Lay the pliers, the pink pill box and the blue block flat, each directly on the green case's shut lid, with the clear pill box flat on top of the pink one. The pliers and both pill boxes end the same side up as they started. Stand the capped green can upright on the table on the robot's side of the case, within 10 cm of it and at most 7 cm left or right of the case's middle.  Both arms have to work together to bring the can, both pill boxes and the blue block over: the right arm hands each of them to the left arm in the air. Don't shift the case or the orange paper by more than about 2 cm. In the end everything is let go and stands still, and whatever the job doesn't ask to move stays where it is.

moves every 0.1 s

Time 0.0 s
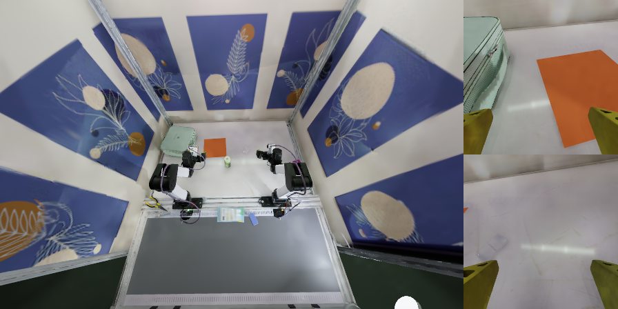C560 R561721389474545585596519519093 L431720389513541590599501485093

L499494495499498500475
L498488490498496500475
L494479481498492500486
L490471474497488500500
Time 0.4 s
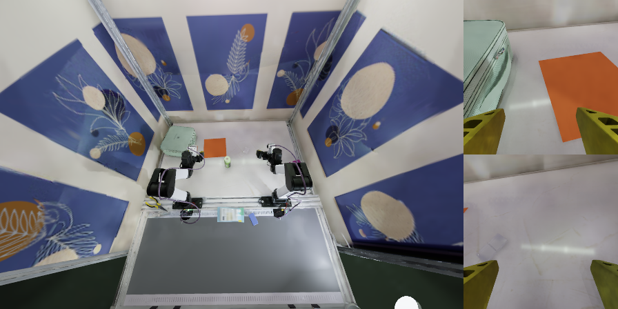C560 R561721389474545585596519519093 L430714387510541591599501488068

L483476467495486500500
L476486464491484500500
L470499462488483500500
L466506461487483499500
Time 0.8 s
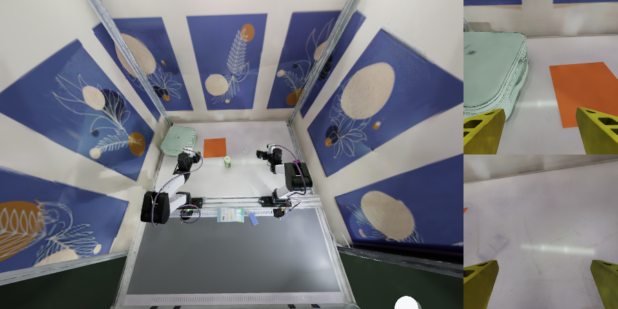C560 R561721389474545585596519519093 L425704378500542591600501500068

L464507462487483499500
L461505463489483499500
L463503464490484499500
L464500465491485498500
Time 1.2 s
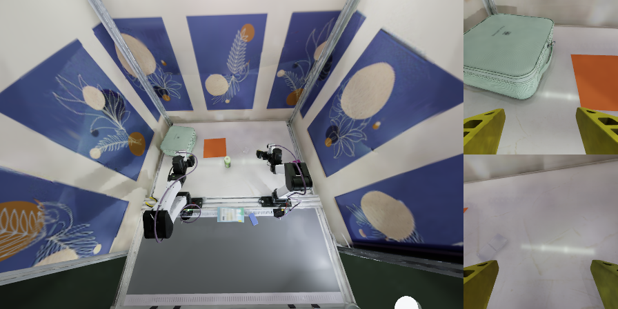C560 R561721389474545585596519519093 L415704369488548587599501514068

L466497466492486498500
L467493467493487498500
L470489469494488498500
L472487469494490497500
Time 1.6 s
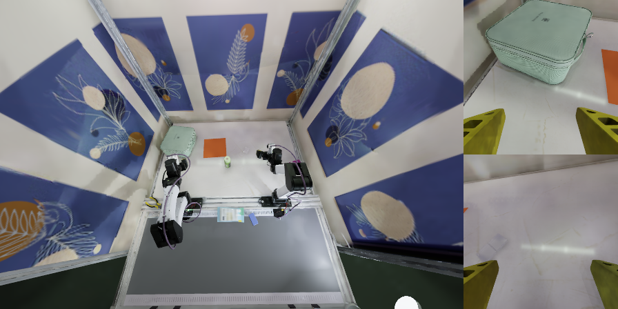C560 R561721389474545585596519519093 L402704358473554579595501532068

L475488469494491497500
L477489468495492498500
L480490468495493498500
L481490468495494498500
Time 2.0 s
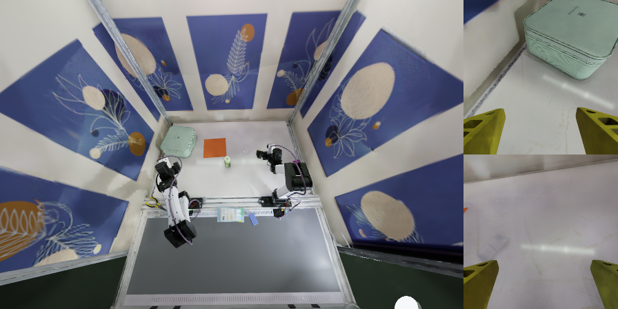C560 R561721389474545585596519519093 L390701347461559570587500549068

L482490467496494498500
L484490467496495498500
L488493466496495497500
L491493467497496497500
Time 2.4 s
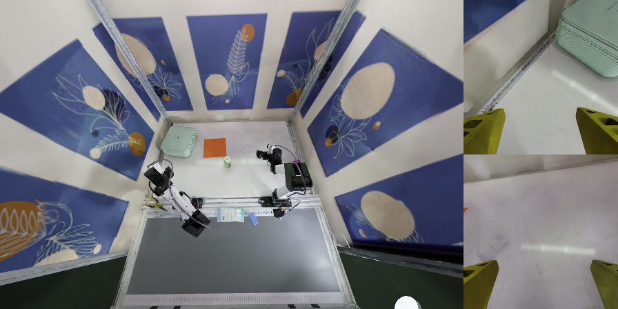C560 R561721389474545585596519519093 L380700334452564560578500562068

L494495467498496498500
L496497467498497498500
L499499468498497498500
L500499469498498498500
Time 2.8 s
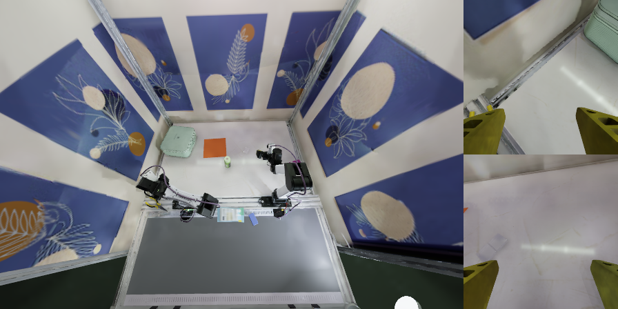C560 R561721389474545585596519519093 L375702320446568549568500574068

L502502470498498498500
L502505470498499498500
L503509472498499497500
L504511474499499497500
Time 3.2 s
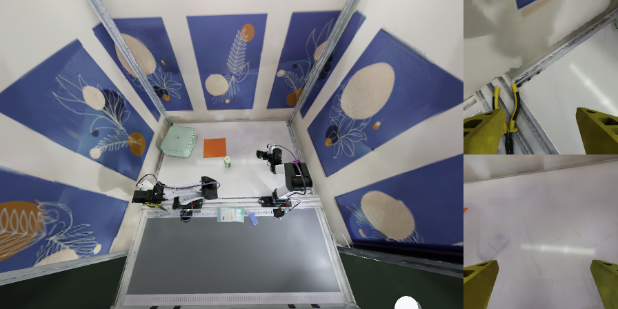C560 R561721389474545585596519519093 L373705306443572539557501582068

L505515476499499498500
L505518476500498498500
L507515489
L507516492502501497500
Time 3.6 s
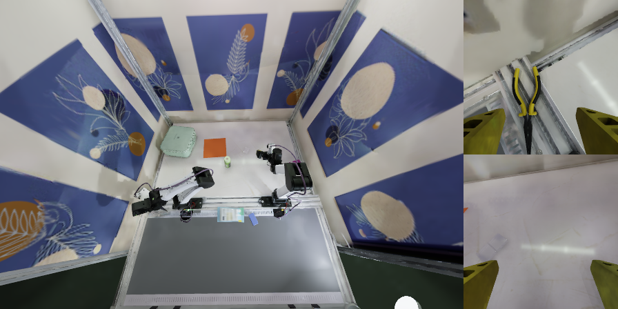C560 R561721389474545585596519519093 L372710295441575531548502588068

L507515494502501498500
L506517491502499497500
L505513496
L503510499502501500500
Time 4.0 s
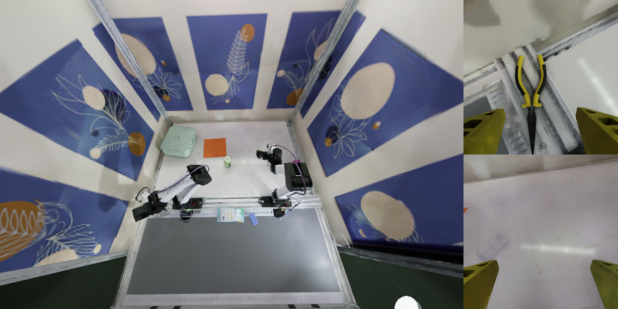C560 R561721389474545585596519519093 L374715291443578528546501589068

L502508498502501501500
L501508497502500501500
L500506498502500501500
L499505499
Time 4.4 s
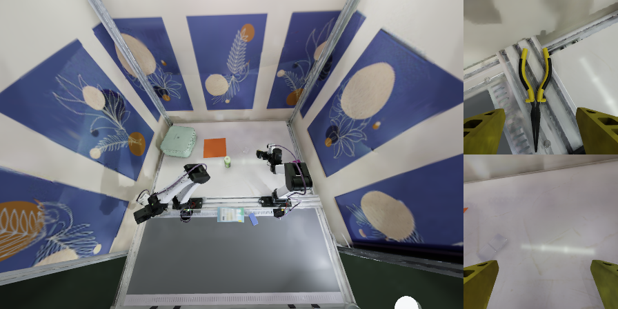C560 R561721389474545585596519519093 L374717289444578526543500590068

L500505499502500502500
L500506499
L500506500502500501500
L499503502
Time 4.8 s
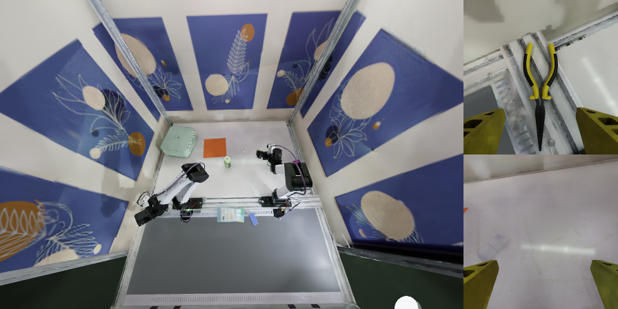C560 R561721389474545585596519519093 L374719286444579524541501591068

L499501504502502502500
L500500504502502502500
L501500505502502501500
L501500505503502501500
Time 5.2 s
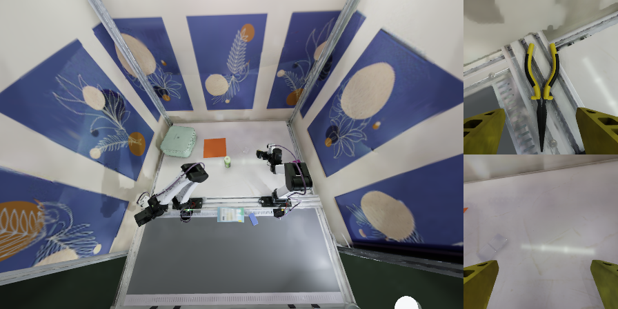C560 R561721389474545585596519519093 L374719286443579524541501591068

L501500506503502501500
L501500506503502501500
L501500505
L501500504
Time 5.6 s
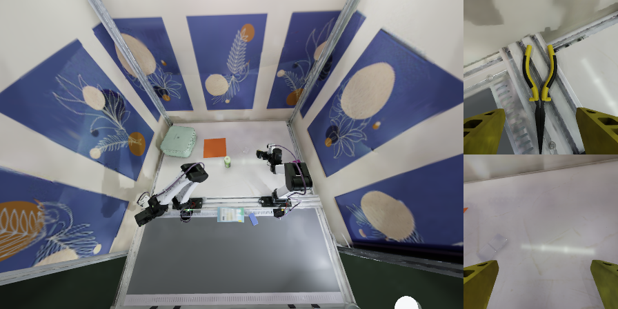C560 R561721389474545585596519519093 L374719287443578526542501591068

L501500502
L501501502
L501501501
L502501501
L501501501
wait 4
L497507502
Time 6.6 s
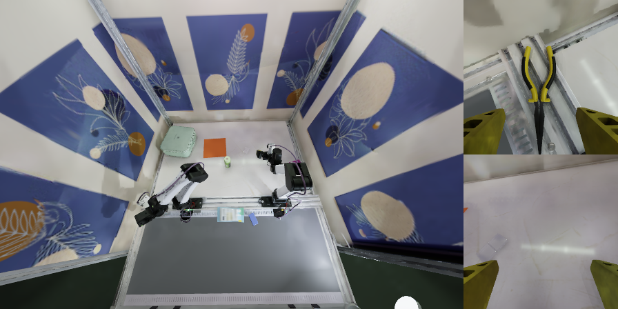C560 R561721389474545585596519519093 L374719287443577527542500591068

L494513502
L489520502
L483520498498498502500
L480517494496497503500
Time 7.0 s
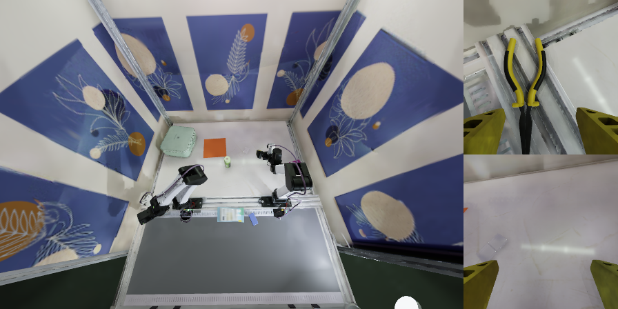C560 R561721389474545585596519519093 L374727291447578533545493589068

L481509490494496505500
L482506488494496505500
L484505488494497505500
L486507490494497504500
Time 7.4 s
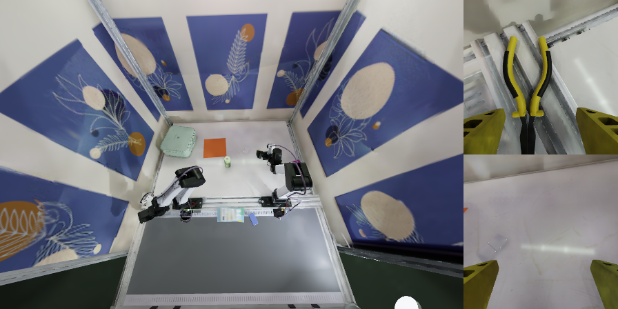C560 R561721389474545585596519519093 L372731291446578532544494590068

L487507491495498504500
L487506491494498504500
L487505490495497504500
L488505491495497504500
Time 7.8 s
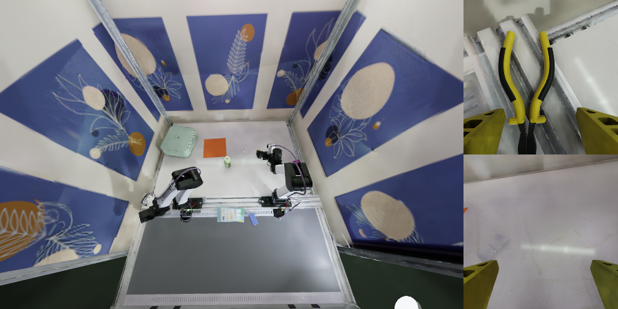C560 R561721389474545585596519519093 L370734291446578531544495590068

L488503491495497504500
L491502492495498503500
L494502493496498501500
L496502493496497501500
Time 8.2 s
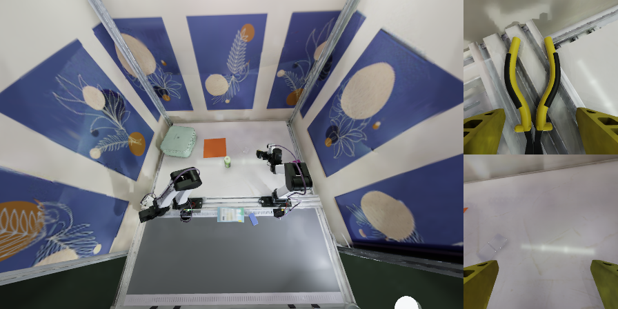C560 R561721389474545585596519519093 L369734291443577531544497590068

L497502493496497500500
L497502494496497500500
L498502494497498500500
L499502495498498500500
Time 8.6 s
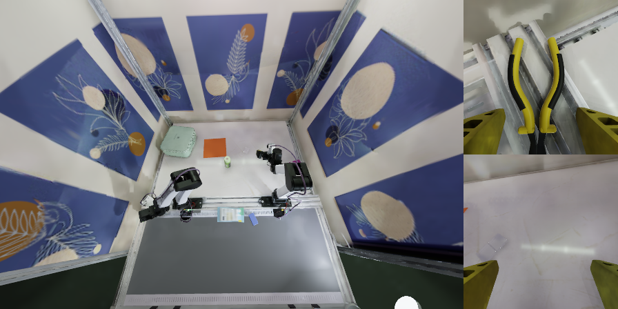C560 R561721389474545585596519519093 L368734290443577529544499590068

L500502496
L500501497
L501501498
hold
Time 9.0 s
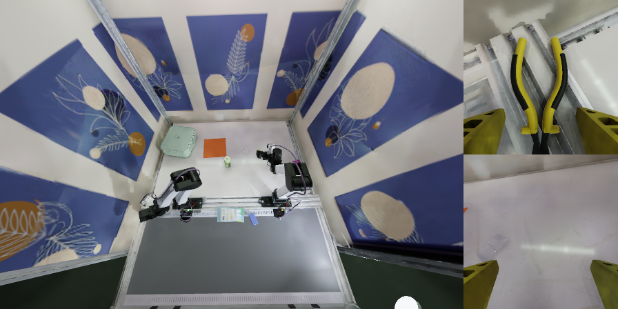C560 R561721389474545585596519519093 L368734289442577527543500590068

hold
R500500500500500500475 L501501500500500499460
R500500500500500500475 L501501500500500499460
R500500500500500500486 L502500501501500499460
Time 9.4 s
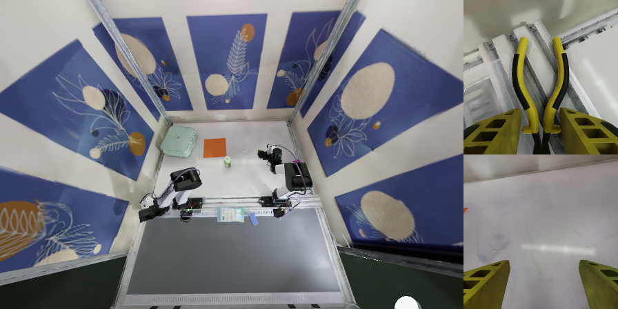C560 R561721389474545585596519519069 L367734289442577526542501591035

L502500502501500499465
L502501502501501499465
L502501502501501499465
L502500502
L502500502
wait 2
L502492501
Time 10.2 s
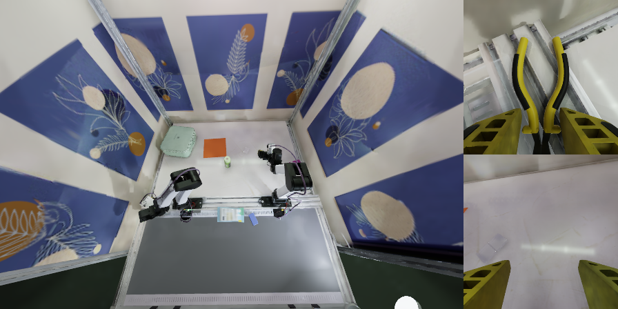C560 R561721389474545585596519519068 L367734289442577526542501591035

L503484501
L505471502
L504459503
L500449505498505504490
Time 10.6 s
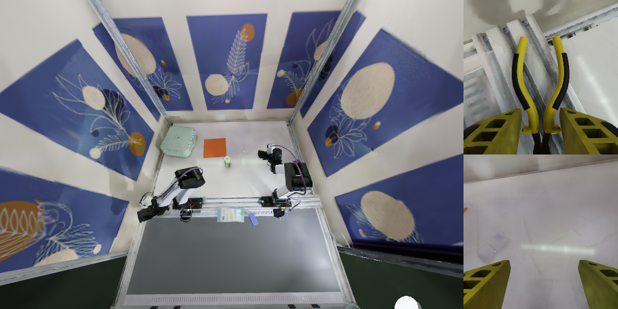C560 R561721389474545585596519519068 L372731290447580529541495591035

L498445508498507506490
L500448516498510505490
L501451523499512505490
L501454531499514505490
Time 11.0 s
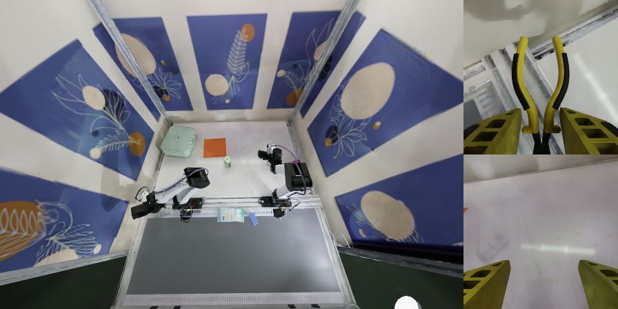C560 R561721389474545585596519519068 L373717295450580532549496587035

L500455532500513505490
L498459534500512506490
L495460535500510506490
R504500498500503500500 L493464537501509507490
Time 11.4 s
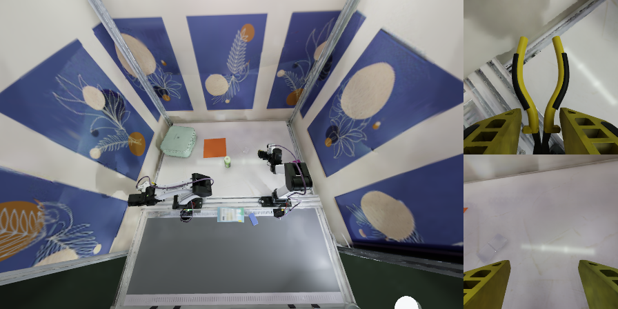C560 R561721389474545585596519519068 L376709307458582540564495576035

R507500497500506499500 L490465538501507508490
R514501493499511498500 L486467538502505509490
R520499491499515498500 L483466540502505510490
R523497490500518498500 L477464542504504512490
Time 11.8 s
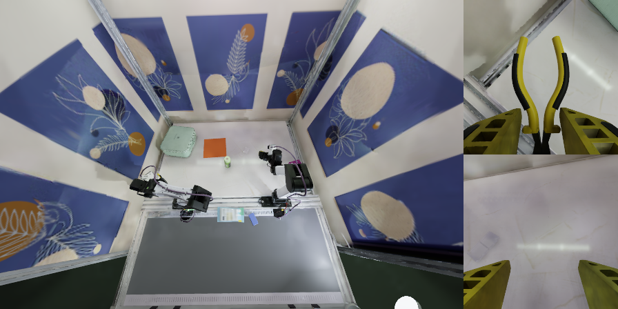C560 R564722387482547586598517511068 L380706319468584543575494566035

R524496490500520498500 L472463545505504513490
R525498489499521497500 L470464547507504514490
R526499489498521497500 L469464550508505514490
R527499488498522497500 L469462553509506515490
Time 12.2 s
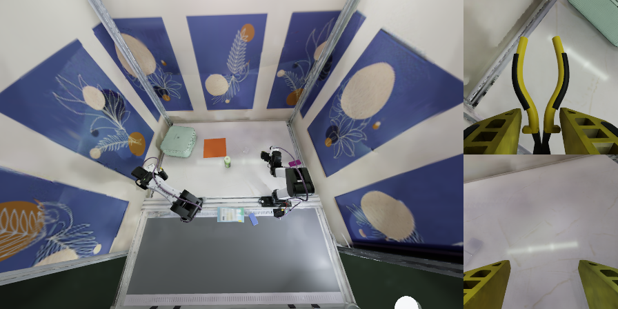C560 R570721385498548588599515494068 L379705330475587543581494559035

R528499487498522498500 L470461556510507515490
R528500486498522498500 L471461558511507515490
R529500485498522498500 L471461560512507515490
R528501485497522498500 L472462561513508514490
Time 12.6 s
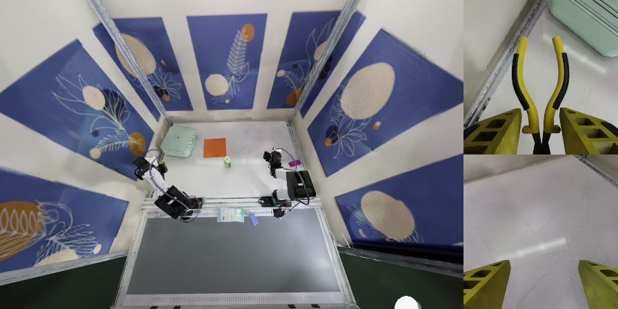C560 R576721382515550585596513476068 L377704343480587545587495550035

R527501484497522497500 L473462563513509513490
R527501484497522497500 L475462564514509513490
R528499485498522497500 L476461565514510512490
R529497486498523498500 L478462566514511512490
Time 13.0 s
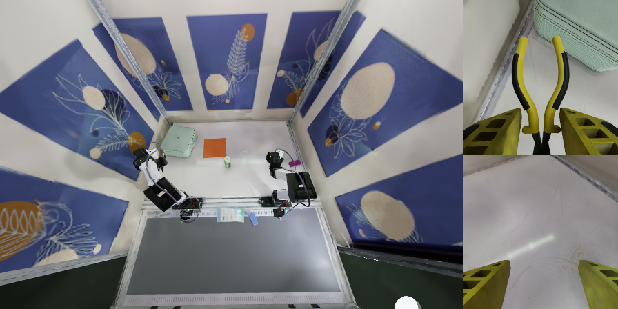C560 R583723378531553579591509458068 L374703356484587547591495541035

R528495487499523498500 L479463566514511511490
R527492488499523498500 L482464568515512511490
R527489491500522498500 L485466568515514510490
R527488491501522497500 L487467569515515509490
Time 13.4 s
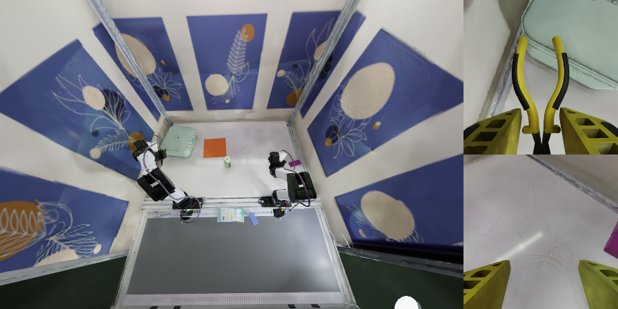C560 R588725374543556570583506444068 L371702368487587548594495534035

R527489489500522497500 L489468570515516509490
R528491488499523497500 L492470570515516509490
R528492487499523497500 L494472570515516508490
R529494486498524497500 L496475570515517508490
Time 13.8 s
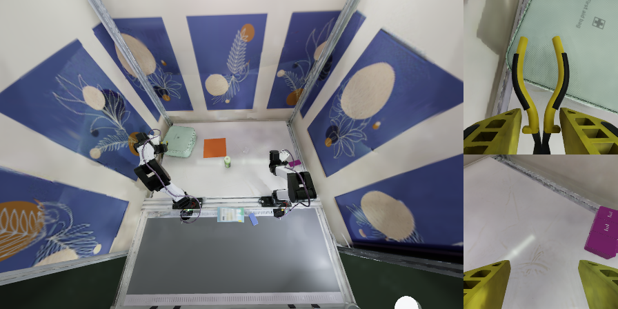C560 R593723373555556562572506431068 L369702382493586550597495522035

R530498484496524497500 L497477570515517507490
R530499483495524497500 L499480568514517507490
R530498482495524497500 L500481568514517506490
R529497482496522497500 L502482564514516506490
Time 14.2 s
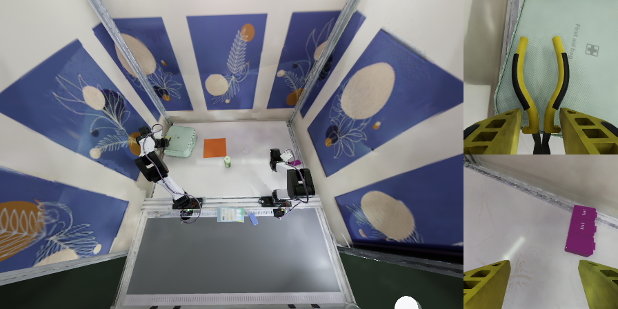C560 R601723370566558548556505417068 L369705399500585553600495508035

R526497482496520497500 L504483557514514505490
R522497483496517497500 L506484549513513504490
R517497487496513496500 L504480540512510504490
R515496488496512496500 L503478537512509504490
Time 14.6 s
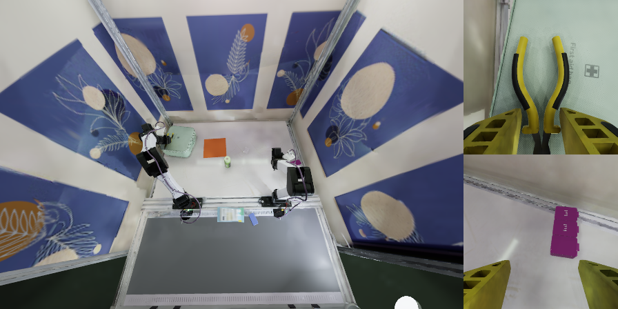C560 R605723367571559538545504411068 L369708407504584554600495500035

R515496489496511496500 L504478535512509504490
R515495490496511496500 L505480534512509503490
R514495490497510496500 L506482533511508503490
R513495490496509496500 L506483531510508503490
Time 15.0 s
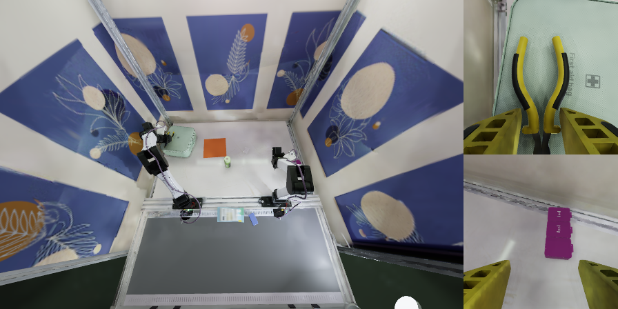C560 R607724366573560533539503408068 L369709411506584554600496497035

R513495490496508495500 L505482531510508503490
R513495491496508495500 L505481531511508503490
R512495492496508495500 L505481530511507503490
R511495493497507495500 L506481526511506503490
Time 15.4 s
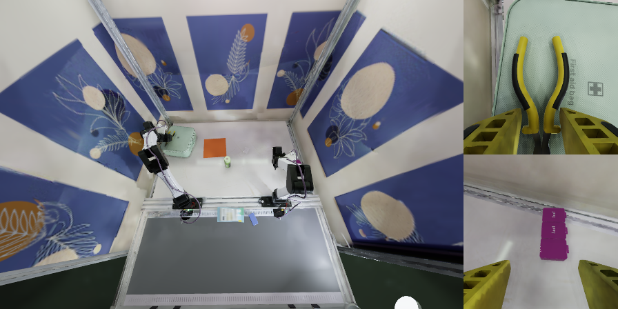C560 R608724365574561530536502407068 L369710414507584554600496494035

R510494493497506495500 L506479524511506503490
R509494493497505495500 L505478523511506503490
R509494493497505495500 L505478523511506502490
R509494493497505495500 L505478523511505502490
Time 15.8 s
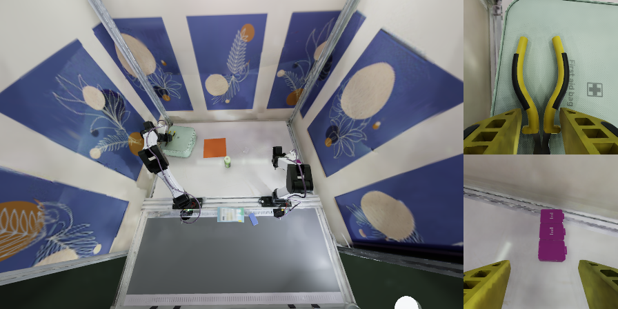C560 R609723365575560528534501406068 L370709414508584554600496493035

R507495495497504496500 L505478523511505503490
R505497496498502497500 L504481520510504503490
R502499497 L501485517508503503490
R501500498 L497489512506501502490
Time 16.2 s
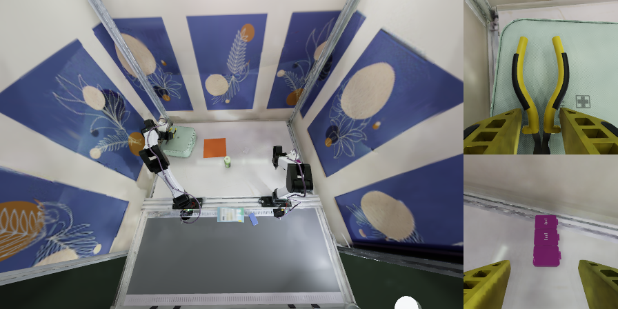C560 R611722364578558525531499405068 L372706418509580559599497489035

L495492508504500502490
L496498503
L497502500
L498503499
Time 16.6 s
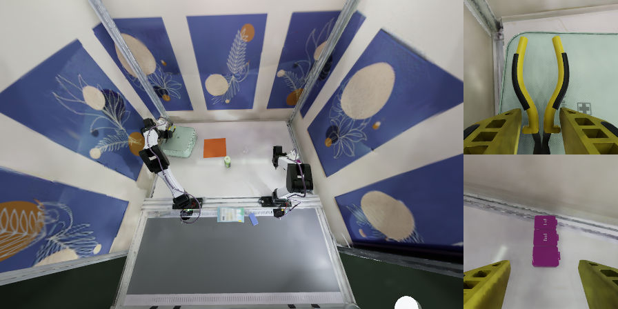C560 R611722363578558525531499405068 L371704420508578562599499488035

L498503498
L499502498
L499501498
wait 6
R504506501 L500504499
R510510502 L500508499500501500490
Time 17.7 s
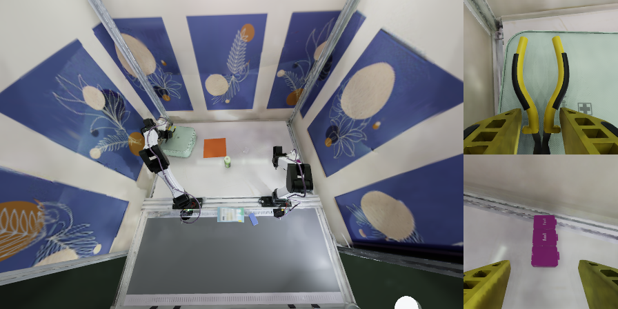C560 R611722363578558525531498405068 L371704420508578561599499488035

R516516505500500501500 L500512499
R517520509 L501515499500502500490
R514519512 L502515500
R508512513503498501500 L501511501500503500490
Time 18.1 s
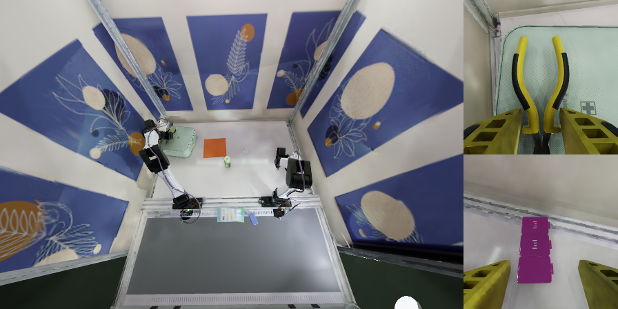C560 R617728362579558520528495404068 L371707420509579561599499487035

R505510513504497501500 L501511501
R503510513504497501500 L502511500
R503511510503498501500 L502511500
R503512509503498502500 L502511500
